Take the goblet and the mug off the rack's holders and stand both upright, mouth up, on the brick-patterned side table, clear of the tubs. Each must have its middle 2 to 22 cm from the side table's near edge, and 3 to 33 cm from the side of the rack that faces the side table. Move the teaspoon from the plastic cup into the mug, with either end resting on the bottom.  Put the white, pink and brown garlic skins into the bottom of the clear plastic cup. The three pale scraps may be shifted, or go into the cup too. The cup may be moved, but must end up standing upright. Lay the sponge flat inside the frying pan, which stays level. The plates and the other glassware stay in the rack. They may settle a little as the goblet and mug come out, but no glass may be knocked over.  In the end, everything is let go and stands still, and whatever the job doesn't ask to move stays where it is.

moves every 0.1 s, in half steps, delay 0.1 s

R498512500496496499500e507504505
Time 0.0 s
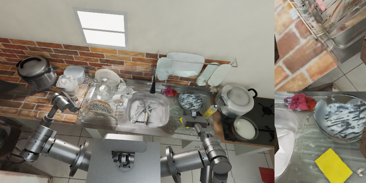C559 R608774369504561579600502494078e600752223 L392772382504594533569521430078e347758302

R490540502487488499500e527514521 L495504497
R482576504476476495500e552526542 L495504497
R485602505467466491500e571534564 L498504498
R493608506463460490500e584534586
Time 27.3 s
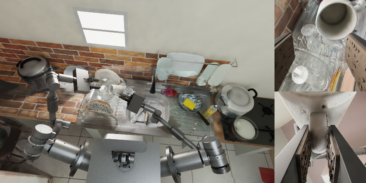C559 R476742388409476535461579453014e612768301 L443724398570566528520520404047e371754341

R490480494487496513490 L522484505503508493500
R498496498 L506494501
hold
hold
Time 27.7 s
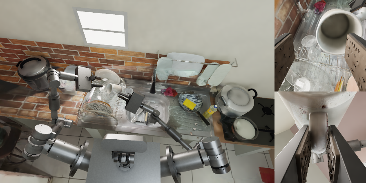C559 R474738387411472535456571445013e607770298 L447721399574562526516521404047e373754342

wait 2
R495492497
R489486494502498500490
R479476490
R475468489502496500490
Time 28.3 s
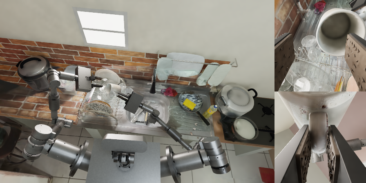C559 R472735386410472534456572445013e606769299 L447721398574562526516521404047e373754342

R475468487504496499490
R472468486504496499490e488496519
R473472488
R476474491
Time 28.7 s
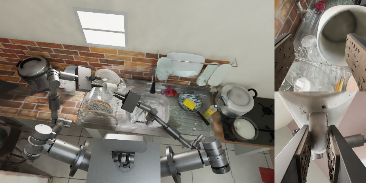C559 R466729383409471531458573446013e605768304 L447721398574562526516521404047e373754342

R477478491
R478480493
R480482494
R482484494
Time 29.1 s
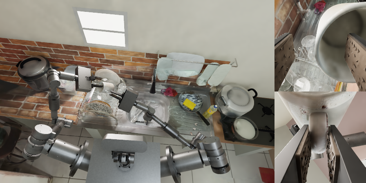C559 R462725382409471531458573446013e603768307 L447721398574562526516521404047e373754342

R484486493
R487488495
R493494497
hold
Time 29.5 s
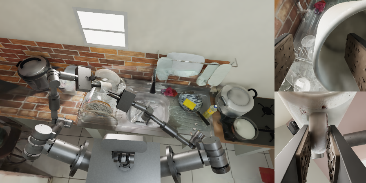C559 R459722381409471531458573446013e601767309 L447721398574562526516521404047e373754342

hold
hold
L500500500500500500460
L500500500500500500460
L500500500500500500473
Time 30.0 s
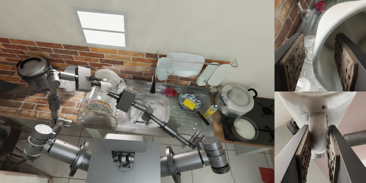C559 R459722381409471531458573446013e601767309 L447721398574562526516521404018e373754342

L500500500500500500492
L500500500500500500494
L500500500500500500494
L500500500500500500494
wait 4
R500500500502500500540
R500500500502500500540
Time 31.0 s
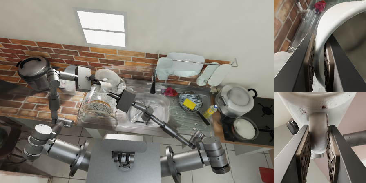C559 R459722381409471531458573446021e601767309 L447721398574562526516521404007e373754342

R500500500502500500528
R500500500500500500506
hold
hold
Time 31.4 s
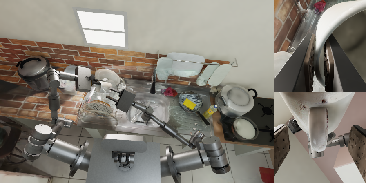C559 R459722381409471531458573446056e601767308 L447721399574562526516521404007e373754342

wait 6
R502506502502502498500e503502495
R513524505509510494500e505508476
R529544510516520488500e507516447
R542566513520528481500e507520421
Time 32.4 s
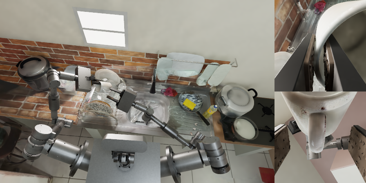C559 R462727382410473535458579455056e602769302 L447721399574562526516521404007e373754342

R554584515525536472500e506520398
R571600515527540465500e504516380
R587612512531544456500e501508365
R600620507530546448500e494498354
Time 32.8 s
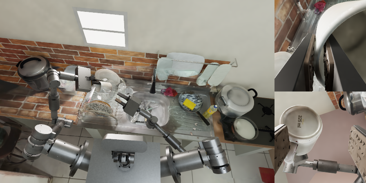C559 R474744384417484553470594482056e603771282 L447721399574562526516521404007e373754342

R611624500530544440500e487484349
R621626494528542432500e482472352
R627622482523538429500e477460358
R630618469517534427500e473450367
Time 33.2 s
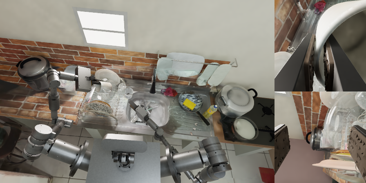C559 R502773383438507578524596511056e599766248 L447721399574562526516521404007e373754342

R629608461513528428500e469444380
R620592457509520428500e467442399
R607578454503516440500e469444415
R589562458503510446500e473452434
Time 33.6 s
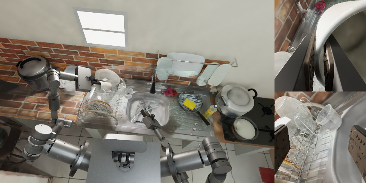C559 R529793375461527588572568512056e593756226 L447721399574562526516521404007e373754342

R566544465499508466500e479462453
R540524479499504476500e488478474
R512510491e494490489
R505504497501500494500
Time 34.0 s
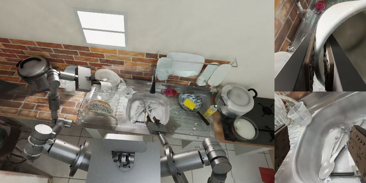C559 R537798370470534589583555507056e590750219 L447721399574562526516521404007e373754342

hold
hold
hold
hold
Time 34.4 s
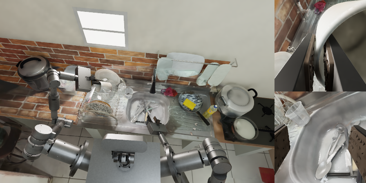C559 R538799369470534589584554508056e590750218 L447721399574562526516521404007e371754340

L469532519489488505494e483504487
L385612556462456514494e443510455
L286694572436420524494e404514419
L222730541425404531494e387506398
L329634507457446520494e433500439
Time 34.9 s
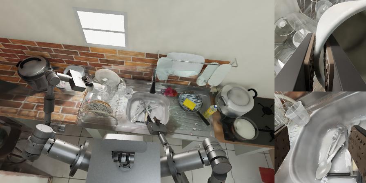C559 R538799369470534589584554508056e590750218 L408756411548583527562489423007e359755330

L351602484467456517494e448494448
L356596478467454517494e450492452
L418552483482478510494e474494473
L487506497
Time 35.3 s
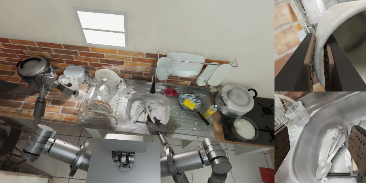C559 R538799369470534589583555508056e590750218 L383773407533592520581483444007e348755319

hold
hold
hold
L485518499495492505494e493496495
L444562498481474516494e471484490
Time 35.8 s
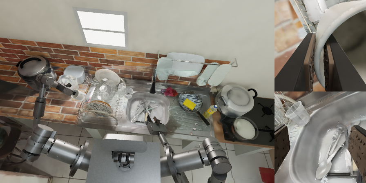C559 R538799369470534589583555508056e590750218 L382774408532592520583483446007e346753318

L394602491469454527494e451470484
L357618474467446536494e444464478
L355604466471450537494e448464479
L397566471483468526494e466474487
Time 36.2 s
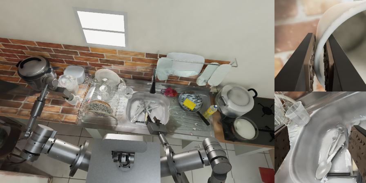C559 R538799369470534589583555508056e590750218 L355797403504600504599496484007e338749316

L458522487494488511494e486490493
L493502497
hold
hold
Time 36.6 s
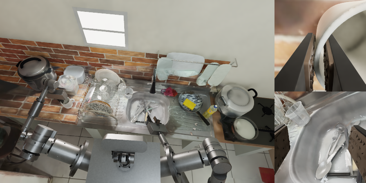C559 R538799369470534589583555508056e590750218 L350801402499600502599501490007e335746314

hold
L498502500
L500504500
L500504500
L500506500
L500506500
L500506500
hold
L500504500
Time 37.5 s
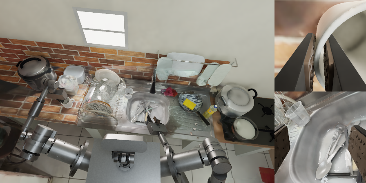C559 R538799369470534589583555508056e590750218 L350801402499600502599501490007e335746314

L500504500
L500504500
L500506500
L498506500
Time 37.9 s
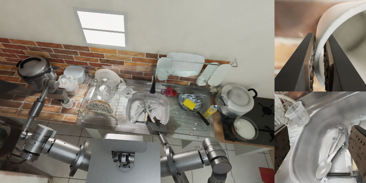C559 R538799369470534589583555508056e590750218 L350802403499600502599501490007e335746314

L498506500
hold
L500502500
L500504500
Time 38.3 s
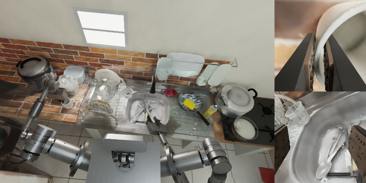C559 R538799369470534589583555508056e590750218 L350803403499600502599501490007e335747314

L500506500
L500506500
L500500500
L500500500
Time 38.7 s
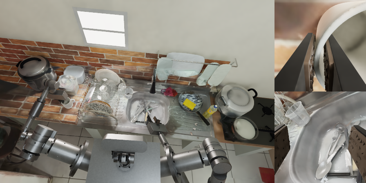C559 R538799369470534589583555508056e590750218 L350803403499600503599501489007e335747314

L500500498
L500498500
hold
hold
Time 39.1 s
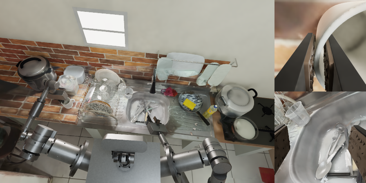C559 R538799369470534589583555508056e590750218 L350803403499600503599501489007e335747314

L500500500500500500530
L500500498500500500530
L500500500500500500516
hold
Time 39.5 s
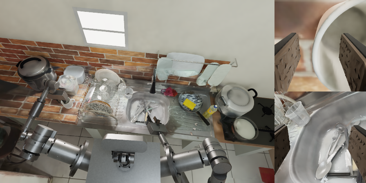C559 R538799369470534589583555508056e590750218 L350803403499600502599501490036e335746314

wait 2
L500482500
L500466500
L500442502
L498426502
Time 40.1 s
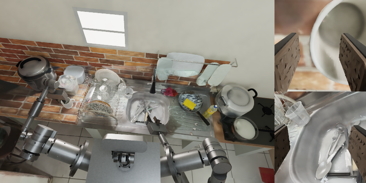C559 R538799369470534589583555508056e590750218 L350797401499600501599501489036e335745317

L503430522501504512500
L509440539499508525500
L512444553501510531500
L513448559501510534500
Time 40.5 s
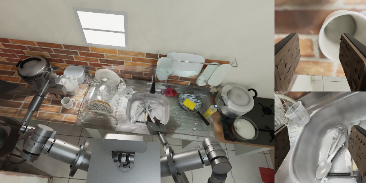C559 R538799369470534589583555508056e590750218 L351783408484599502598516485036e336739328

L513446561500510537500
L515446560499512535500
L517446560501512534500
L515448558501510534500
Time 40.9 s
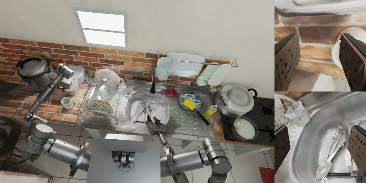C559 R538799369470534589583555508056e590750218 L354774419461592503590538478036e341733342

L515448560499510535500
L515448560500512537500
L510468535500506520500
L506490509
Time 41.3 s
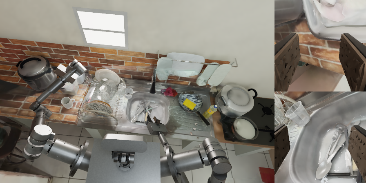C559 R538799369470534589583555508056e590750218 L356764431440580507575559472036e349726355

hold
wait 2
L538504504499516504500e517510504
L641512508495554515500e562534513
L767516493491594526500e619558519
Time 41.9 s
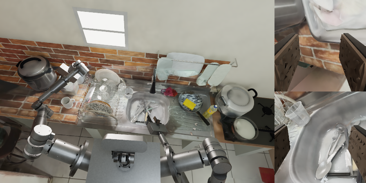C559 R538799369470534589583555508056e590750218 L369764432437576516565564458036e358729357

L853502455497618531500e656568513
L715496461501570516500e595538504
L709482434505566511500e595532493
L756460397510586518500e620536486
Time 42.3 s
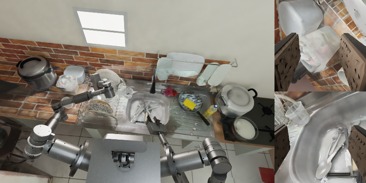C559 R538799369470534589583555508056e590750218 L425763422448565556513571431036e380738358

L702470404508566508500e595526487
L571486462505524503500e536508494
L513498493
hold
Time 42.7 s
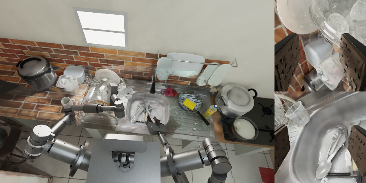C559 R538799369470534589583555508056e590750218 L452759410466560572489574433036e393742357

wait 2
L504506499499502504500e506500501
L520522500496512519500e517498502
L540542497496524538500e533496503
L556558496497534554500e546494502
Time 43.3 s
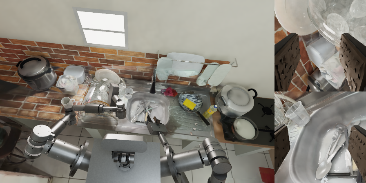C559 R538799369470534589583555508056e590750218 L455764410463556574472569434036e397742357

L563568496499540568500e555494500
L561568499500542576500e563492496
L558562504504542581500e567492496
L556548510510538582500e566490492
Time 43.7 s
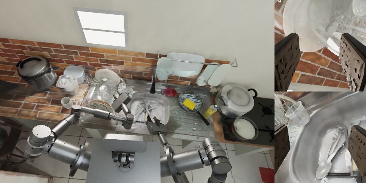C559 R538799369470534589583555508056e590750218 L466777410461537584426542447036e407741356

L551534516513534579500e563492488
L547520518516530572500e555492488
L541506520517522560500e546492488
L532498515514514544500e535496490
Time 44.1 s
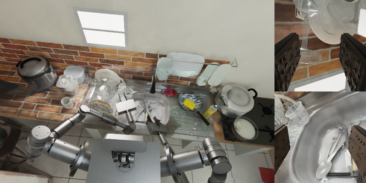C559 R538799369470534589583555508056e590750218 L477784414471505596405491471036e420739354

L521496510508508527500e519496494
L507498503504504509500e506498499
hold
hold
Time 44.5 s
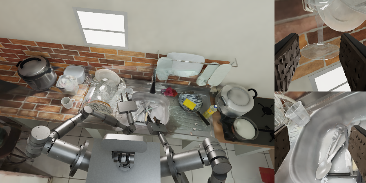C559 R538799369470534589583555508056e590750218 L480783415475498597405480475036e423738354

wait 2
L493498534502500498500e492494510
L474492598505502497500e479482525
L468486607507500496500e475480528
L481490553e488490513
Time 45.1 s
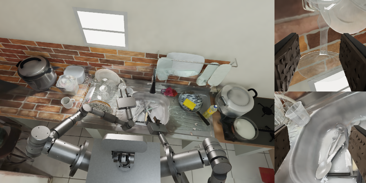C559 R538799369470534589583555508056e590750218 L475782431475495597405483474036e421736356

L498498509
hold
hold
hold
L500500500500502500464
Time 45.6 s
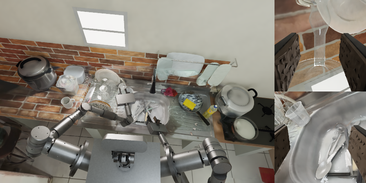C559 R538799369470534589583555508056e590750218 L475781432475494597405484474036e420735357

L500500500500502500464
L502500500500500500483
L500500500500500500491
L500502500500500500491
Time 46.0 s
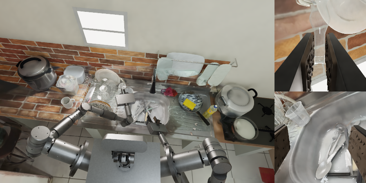C559 R538799369470534589583555508056e590750218 L475781431475494597405484474010e420735358

L500500502500500500491
L500500500
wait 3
L502486500
L502472500
L502454500
L506438499
